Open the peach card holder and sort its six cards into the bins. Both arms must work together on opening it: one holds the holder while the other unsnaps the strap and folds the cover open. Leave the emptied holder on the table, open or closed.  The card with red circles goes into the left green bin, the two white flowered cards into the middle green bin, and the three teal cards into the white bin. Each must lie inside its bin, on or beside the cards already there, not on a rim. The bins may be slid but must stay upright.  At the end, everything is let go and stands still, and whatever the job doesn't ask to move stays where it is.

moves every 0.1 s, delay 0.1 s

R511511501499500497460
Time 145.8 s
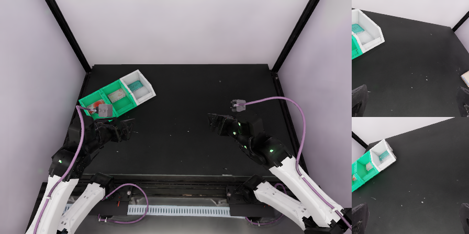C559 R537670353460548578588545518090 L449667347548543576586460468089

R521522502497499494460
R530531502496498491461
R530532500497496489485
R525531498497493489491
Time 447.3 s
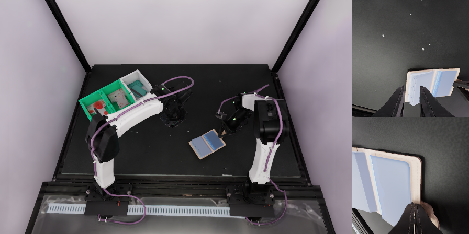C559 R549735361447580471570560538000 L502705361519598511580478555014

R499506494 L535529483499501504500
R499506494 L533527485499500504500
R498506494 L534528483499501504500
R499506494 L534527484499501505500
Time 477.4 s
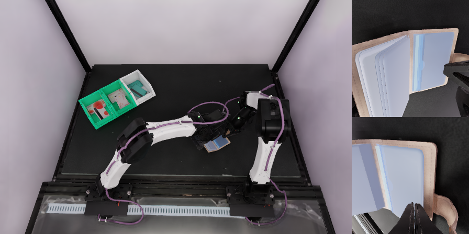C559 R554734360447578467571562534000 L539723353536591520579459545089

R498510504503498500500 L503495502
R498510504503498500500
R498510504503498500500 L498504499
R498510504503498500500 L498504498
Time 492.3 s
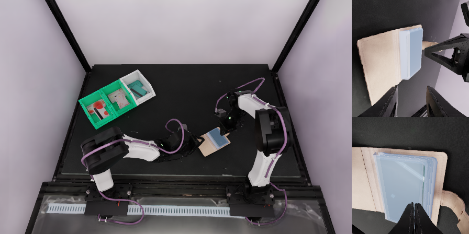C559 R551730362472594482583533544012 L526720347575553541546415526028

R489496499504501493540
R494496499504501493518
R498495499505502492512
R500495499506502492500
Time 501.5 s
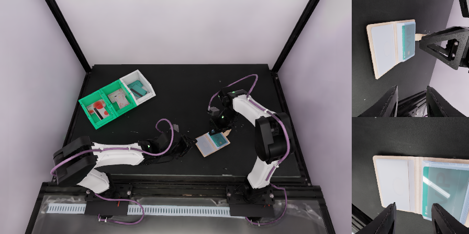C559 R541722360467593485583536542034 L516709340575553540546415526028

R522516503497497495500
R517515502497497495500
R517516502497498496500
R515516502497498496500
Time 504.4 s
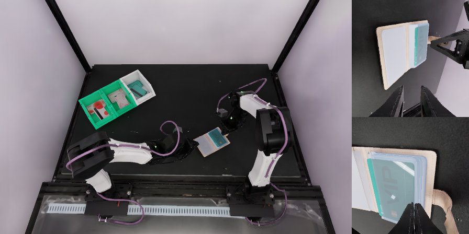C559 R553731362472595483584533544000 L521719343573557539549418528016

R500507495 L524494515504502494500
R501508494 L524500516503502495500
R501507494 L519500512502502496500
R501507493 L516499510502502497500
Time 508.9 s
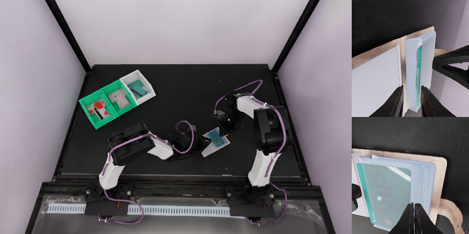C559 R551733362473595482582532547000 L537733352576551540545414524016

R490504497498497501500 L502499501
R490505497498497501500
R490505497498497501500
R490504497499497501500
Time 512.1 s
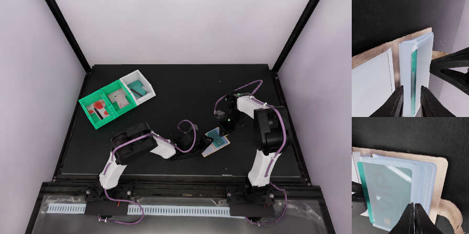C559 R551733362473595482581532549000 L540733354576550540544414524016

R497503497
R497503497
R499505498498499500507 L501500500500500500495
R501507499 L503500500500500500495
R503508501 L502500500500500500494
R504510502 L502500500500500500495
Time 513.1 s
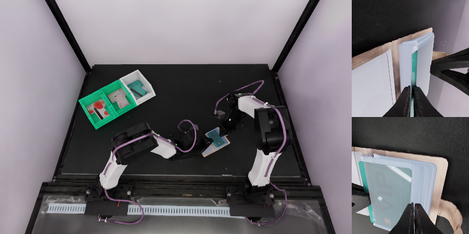C559 R551733362470594482580535548000 L540733354577550540543413525002

R503509501498499498500 L489495494505500490500
R503509501498499497500 L488494494506500489500
R503509501499499497500 L487493493506500489507
R503510501499499497500 L486492492506500490500
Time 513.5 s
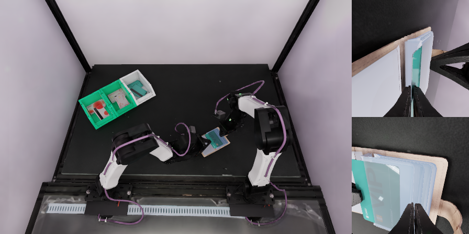C559 R551733362470594482580535548000 L537733352580542542537409521002

R503510501499499497500 L485492492506500491500
R503510501498499497500 L484492491505500491500
R503509501498499497500 L483491491505500492500
R504509501498499497500 L483491491504500493500
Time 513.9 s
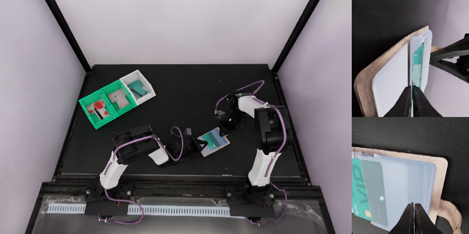C559 R551733361469593482580536548000 L532733350582536544531407519002

R504509501499499496500 L484491491504500494500
R504510502499499496500 L485491491503500496500
R505510502499498495500 L486492492503500497500
R506510502499498495500 L486493491502501497500
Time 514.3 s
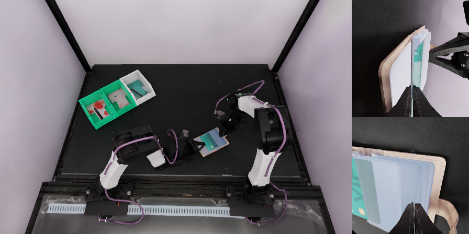C559 R550733361468593481580538547000 L530732349584532544528405517001

R506510502499498495500 L485493491502501498500
R506509502500498495500 L486494491502501498507
R506509503500498495500 L488494492
R506509503500498495500 L491495493
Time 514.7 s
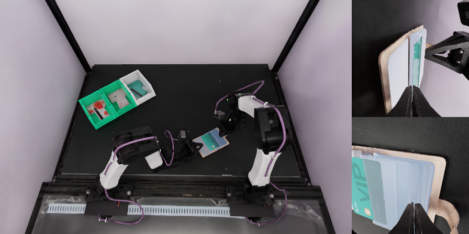C559 R550733361468593480580538547000 L527732347584530545525405516000

R506509503500498495500 L493495495
R506509503500498495500 L494495495
R506509503500498495500 L494496495
R506509503500498495500 L494496495
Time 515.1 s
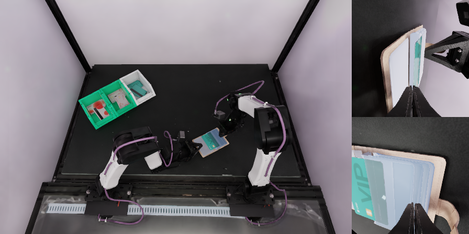C559 R550733361468593480580538547000 L526732347584530545525404516000

R506509503500498495500 L496495496
R506509503500498495500 L499495498
R506509503500498495500 L501495499
R506509503500498495500 L502495499
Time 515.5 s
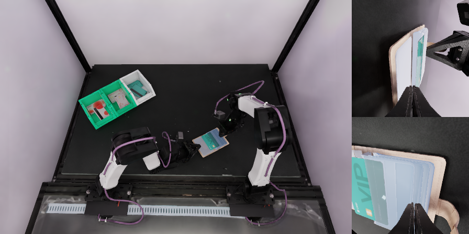C559 R550733361468593480580538547000 L525731346584530545526405516000

R506509503500498495500 L502496499
R506509503500498495500 L502497499
R506509503500498495500 L501499499
R506509503500498495500
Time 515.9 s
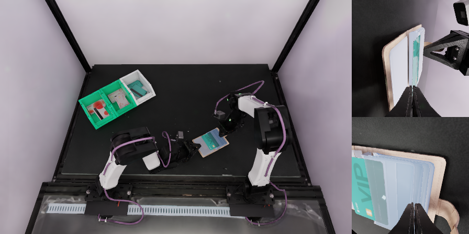C559 R550733361468593480580538547000 L525730346584529545525404515000

R506509503500498495500
R506509503500498495500 L505501502499500502514
R506509503500498495500 L509502505498500503513
R506509503500498495500 L512502507498500504509
R506509503500498495500 L515499508498501503500
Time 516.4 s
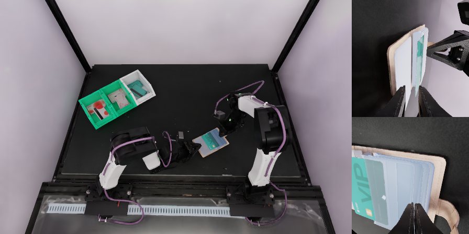C559 R550733361468593480580538547000 L526732347584532544528405516012

R506510503500498495500 L512499507498500503500
R506509503500498495500 L510501506
R506509503500498495500 L510501506
R506509503500498495500 L511501507
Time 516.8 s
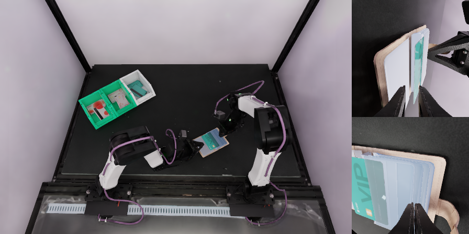C559 R550733361468593480580538547000 L528732348583535544531406517012

R506510503500498495500 L512501508499500501500
R506509503500498495500 L509502506
R506509503500498495500 L506505505
R506509503500498495500 L503506503
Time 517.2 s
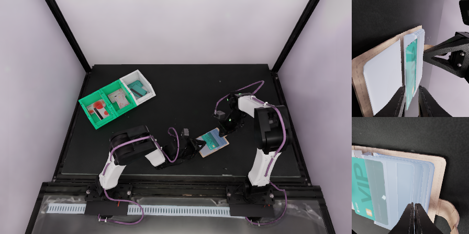C559 R550733361468593480580538547000 L531731349583535544531406517012

R506509503500498495500 L503505503
R506510503500498495500 L503504503
R506509503500498495500 L503503503
R506509503500499495500 L503503503
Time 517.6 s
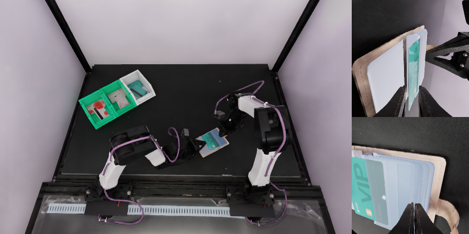C559 R550733361468593480580538547000 L531731349583536544531407517012

R506509503500498495500 L501505502
R506509503500498495500 L500506501
R506509503500498495500 L499507500
R506509503500498495500 L499505499
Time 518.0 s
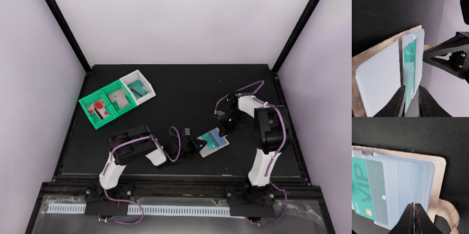C559 R550733361468593480580538547000 L532731349583536543531407517012

R506509503500499495500 L500502500
R506509503500498495500
R506509503500498495500
R506509503500498495500 L502501501
R506509503500498495500 L504501502
R506509503500498495500 L505501503
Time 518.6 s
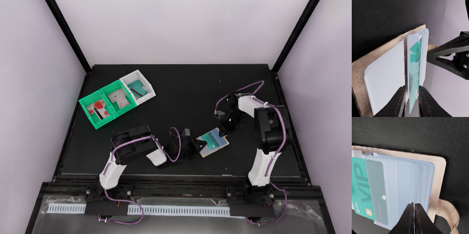C559 R550733361468593480580538547000 L532732350583536543532407518012

R506509503500499495500 L505501503
R506509503500498495500 L505501503
R506509503500498495500 L505501502
R506509503500499495500 L505501503
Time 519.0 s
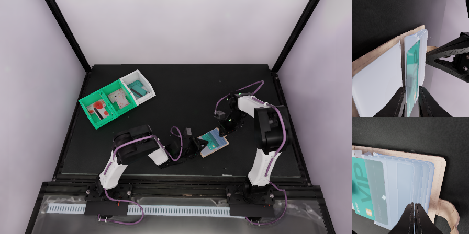C559 R550733361468593480580538547000 L534732350583536543531407518012

R506509503500499495500 L505500503
R506509503500498495500 L504499502
R506509502500498495500 L503499501
R506509502500498495500 L501498501
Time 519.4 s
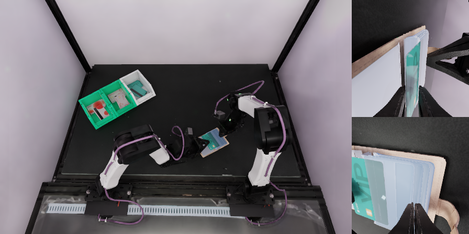C559 R550733361468593480580538547000 L535733351583537543532407518012

R506509502500498495500 L501498501
R506509502500498495500 L501498501
R506509502500498495500 L501498500
R506509502500498495500 L501498501
R506509502500499495500 L500498501
R506509502500498495500 L500498501
R506509502500498495500
R506509502500499495500 L501498500
R506509502500499495500 L501498500
R506509502500498495500 L501498500
R506509502500499495500 L501496500501500498495
R506509502500499495500 L501494500502500497495
R506509502500498495500 L501492501502500495500
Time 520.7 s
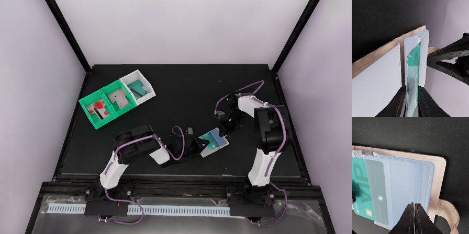C559 R550733361468593480580538547000 L535733351582537543533407518006

R506509502500499495500 L501489501503500494500
R506509502500499495500 L501489501503500494500
R506509502500498495500 L501489500503500494500
R506509502500498495500 L501489500503500494500
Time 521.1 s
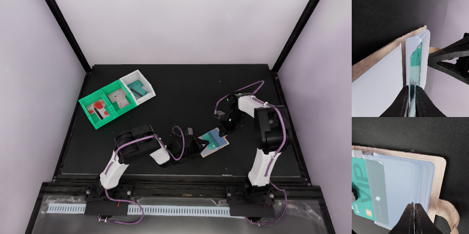C559 R550733361468593480580538547000 L535733351583537543532407518006

R506509502500498495500 L501489500503500494500
R506509502500499495500 L501489500503500495500
R506509502500499495500 L500489500503500495500
R506509502500498495500 L500489500503500495500
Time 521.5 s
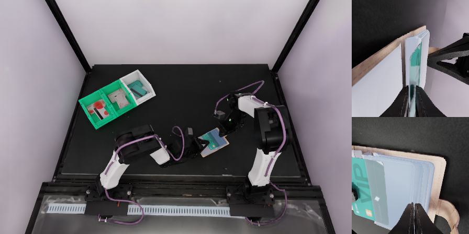C559 R550733361468593480580538547000 L535733351583536543531407517006

R506509502500498495500 L500490501502500495500
R506509502500499495500 L501490501502500496500
R506509502500499495500 L502491501502500497500
R506509502500499495500 L503492501501500497500
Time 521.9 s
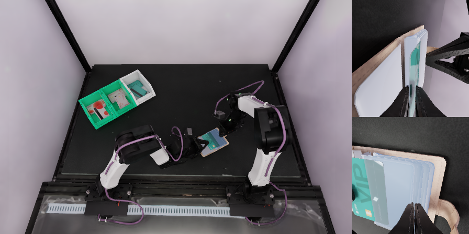C559 R550733361468593480580538547000 L535733351583534543530406517006

R506509502500499495500 L502492501
R506509502500499495500 L502492502
R506509502500499495500 L502493501
R506510502500499495500 L502494501
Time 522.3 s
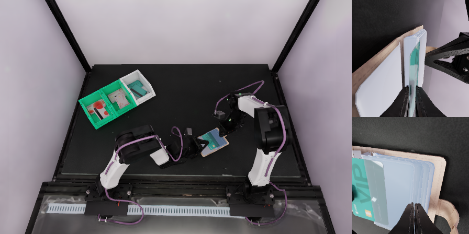C559 R550733361468593480580538547000 L535732351584534543529406517006

R506509502500499495500 L502494501
R506509502500498495500 L502494501
R506509502500499495500 L502495501
R506510502500498495500 L502495501
R506510502500498495500 L502495501
R506510502500498495500 L502495501
R506510502500499495500 L502495501
R506510502500499495500 L502495501
R506510502500498495500 L502496501
R506510502500498495500 L502496501
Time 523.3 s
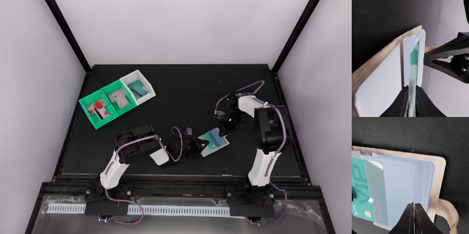C559 R550733361468593480580538547000 L535732351584533544528405516006

R506510502500498495500 L502496500
R506510502500499495500 L502496500
R506510502500498495500 L502496500
R506510502500498495500 L502497500
R506510502500498495500 L501497501
R506510502500499495500 L501497501
R506510502500499495500 L501497501
R506510502500499495500 L502497500
R506510502500498495500 L501497500
R506510502500498495500 L501498500
R506510502500499495500 L501498501
R506510502500499495500 L501498501
R506510502500499495500 L501498501
R506510502500499495500 L501498501
R506510502500498495500 L501498500501500500495
R506510502500498495500 L501498500501500500495
R505510502500498495500 L501498500
R505510502499498495500
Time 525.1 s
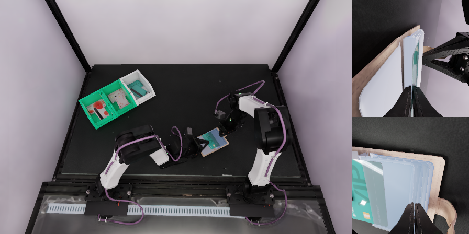C559 R550733361468593481580538547000 L535731351584532544528405516001

R505510502499498495500
R505510502499498495500 L500499501500500501507
R505510502500498495500
R505511502500498495500
R505511501500498495500 L497501498
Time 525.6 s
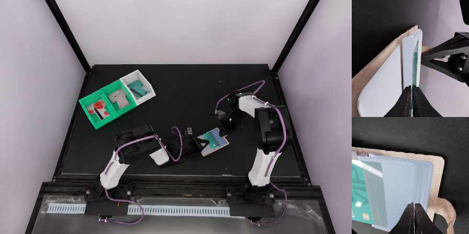C559 R550733361468593481580538547000 L535731351584531544527405516001

R505511501500498495500 L495501497500500500500
R505511501499498495500 L492501496
R505511501499498495500 L489501495
R505511501499498495500 L486501493501500500500
R505511501499498495500 L483501492
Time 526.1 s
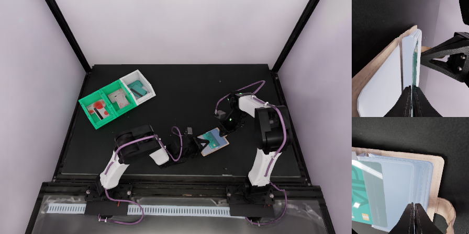C559 R550733361468593480580538547000 L535730351584531544527405516001

R505511501500498494500 L481501490
R505511502500498494500 L479505490
R504512501500498494500 L480509490
R504512501500498495500 L480510490
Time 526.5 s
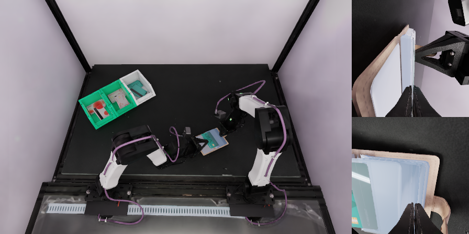C559 R551732361468593481580538547000 L533727350585528544524404514000

R504512501500498494500 L479511490499500503500
R504512501500498494500 L478511490499500503500
R505513501500498494500 L480512491499500503500
R504512501500498494500 L483512491499500504500
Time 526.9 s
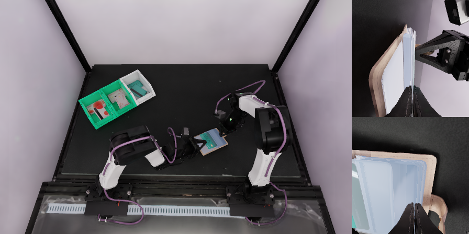C559 R551732361468593481580538547000 L531726349586527544523404514000

R504512501500498495500 L485513492498500504500
R504512501500498495500 L486513493498500504500
R504512501500498495500 L486513494498500504500
R504512501500498495500 L487513494498500504500
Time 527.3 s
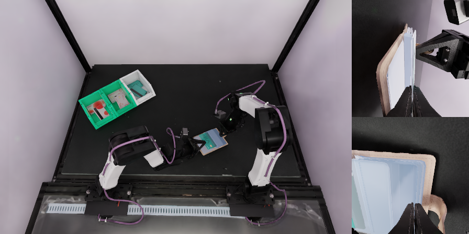C559 R551733361468593481580538547000 L530726348586527544523404514000

R504512501500498495500 L489513495498500504500
R504512501500498495500 L493515496498500504500
R504511501500498495500 L495514498498500504500
R502505503501499496500 L495519497497500506500
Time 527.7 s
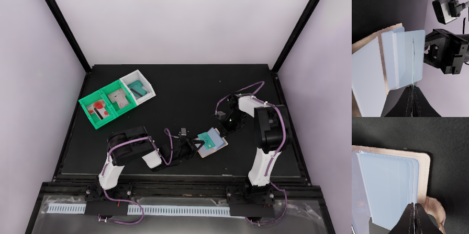C559 R551734361469593480580537547000 L529723348587522545519402511000

R501505503500499497500 L493525497496500509500
R501505503500499497500 L494525496496500509500
R501505503500499497500 L494523497496500508500
R501505503501499497500 L495521498496500507500
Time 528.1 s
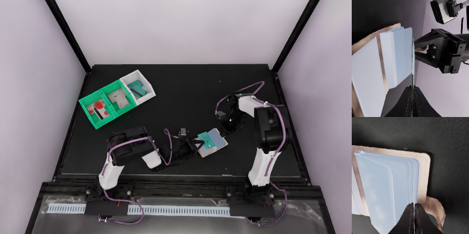C559 R551734361469593480580537547000 L528724347586524544521403512000

R501505503501499497500 L496517499497500506500
R501505503501499497500 L498513499498500504500
R501505503500499497500 L499509499
R501505503500499497500 L500506499
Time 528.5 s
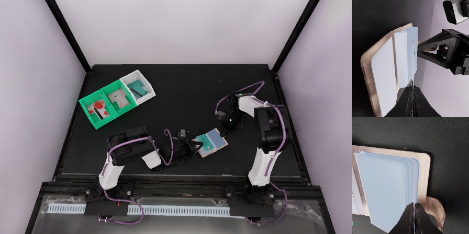C559 R551734361469593480580537547000 L527728347585529544525404515000

R501505503500499497500 L500503500
R501505503501499497500
R501505504501499497500 L501498501
R501505503501499497500 L501497500
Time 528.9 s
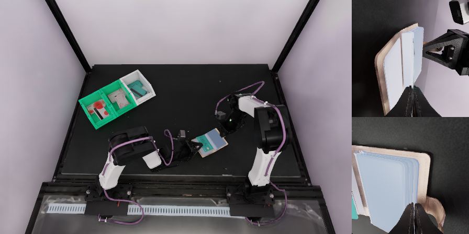C559 R551734361469593480580537547000 L527729347585530544527405515000

R501505503500499497500 L501497500
R501505503500499497500 L501497501
R501505503500499497500 L501498501
R501505503501499497500 L501497501
R501505503501499497500 L501498501
R501505504501499497500 L501498501
R501505503500499497500 L495485502
R501505503500499497500 L490473503
R500496504501499497500 L481464512497498504500
R500487506501499497500 L474457522495496509500
R500481506501499497500 L470461528492495512500
R499475506501499497500 L468474526490496516500
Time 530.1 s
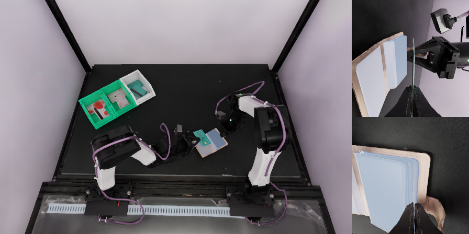C559 R552734361471593479581536547000 L521715353582532547527405517000

R498469508502499498500 L470485522488497518500
R497470511503499498500 L476497511489499516500
R497474511504499499500 L475495511489499515500
R497479510504499499500 L473490512490499513500
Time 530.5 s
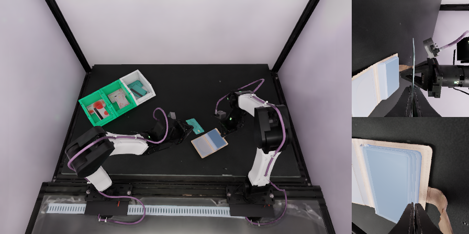C559 R552731360472593477581536547000 L514710360575546548538411526000

R497481509504500499500 L469480520490498513500
R497481511505500500500 L476477516494499509500
R497475515505501501500 L475479515494499509500
R497470517505501502500 L472485513492500510500
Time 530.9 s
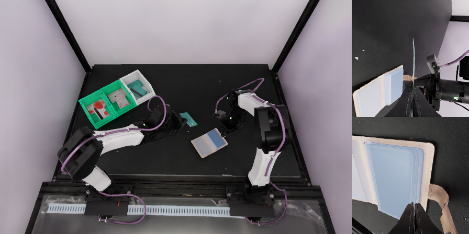C559 R552729361473593476581535547000 L507704368569555548544416532000

R497468515503502502500 L466485519491499511500
R498475508501502502500 L472484516493499508500
R499475506499503503500 L472487515493499507500
R499475506498504504500 L471494514492499508500
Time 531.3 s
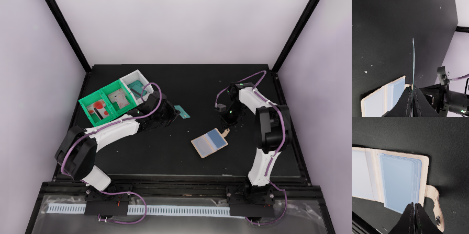C559 R551723365473594479581534548000 L499700376562563547550422538000

R498472509498504505500 L466494520491497508500
R497478507498504505500 L472496518493497506500
R497480505497504505500 L473503516492498506500
R497482504495505506500 L473508515491498506500
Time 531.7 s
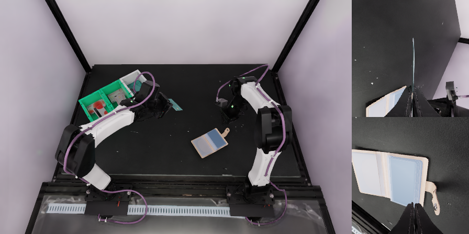C559 R551716368471594480581535548000 L491697384556568548552426544000

R497478507495505506500 L468506522492497506500
R497483507496505506500 L473502519494497504500
R497491503496504505500 L474501518494498503500
R497497498496503504500 L474502518494499503500
